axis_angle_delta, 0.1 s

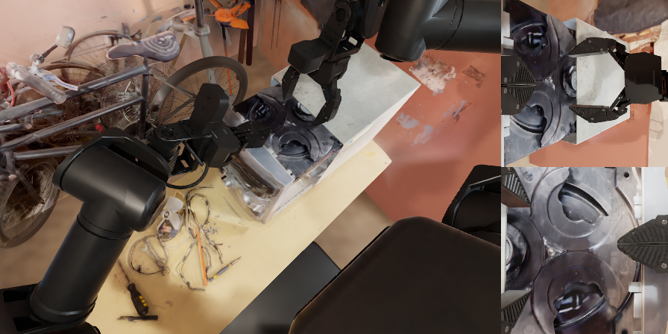R 399 -288 296, 0 25 -97, 100 -1 0, 99. L 394 -162 336, -2 -84 -54, -100 3 -2, 0. Camera 172 54 816, 33 -26 -91, -62 -78 0

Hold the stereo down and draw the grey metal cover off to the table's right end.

right position: 0.2 0.1 -0.4; rotation: -0.84 -0.09 -0.54 1.9; gripper: 10.0
left position: 0.3 0.7 -1.7; rotation: 0.89 0.34 0.30 2.0
